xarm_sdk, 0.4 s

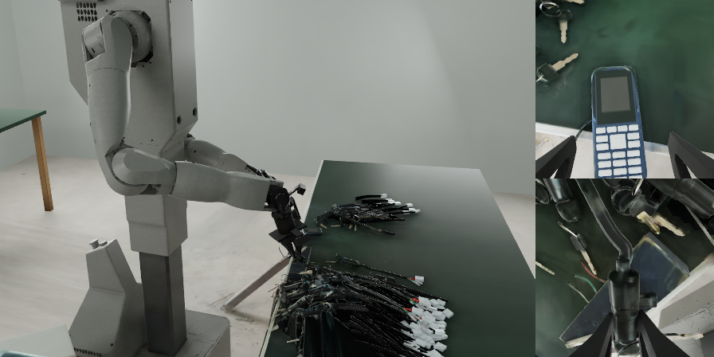R 565 -158 67, 27 17 -95, -67 -67 -31, 19. L 505 97 56, 64 20 -75, 29 -96 -1, 72. Camera 957 -1663 881, -29 89 -34, 95 31 0
right.set_servo_cartesian([564.6, -157.5, 66.8, -161.8, -4.1, -46.5])
right.set_gripper_position(181)
left.set_servo_cartesian([505.0, 97.1, 56.1, -179.5, -41.8, 16.5])
left.set_gripper_position(682)

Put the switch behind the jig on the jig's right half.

right.set_servo_cartesian([565.4, -151.7, 51.6, -161.7, -4.1, -46.5])
right.set_gripper_position(0)
left.set_servo_cartesian([505.5, 101.9, 33.9, -179.5, -41.8, 17.5])
left.set_gripper_position(698)
